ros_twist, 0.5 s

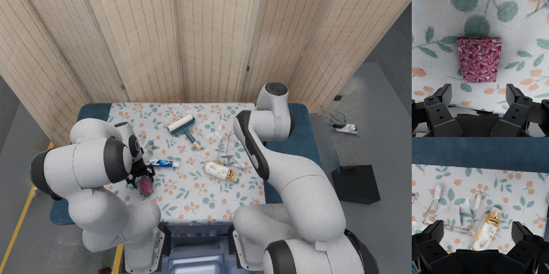R 332 -251 302, -1 -1 -100, -100 0 1, 85. L 234 264 56, -52 -18 -84, 32 -95 0, 69. Camera -136 -12 1177, 49 -3 -87, -3 -100 1

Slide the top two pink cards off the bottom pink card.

right_twist: {linear: {x: 0.000, y: 0.000, z: 0.000}, angular: {x: 0.00, y: 0.00, z: 0.00}}
right_gripper: {position: 0.085}
left_twist: {linear: {x: 0.004, y: 0.001, z: -0.030}, angular: {x: 0.00, y: 0.00, z: 0.00}}
left_gripper: {position: 0.069}
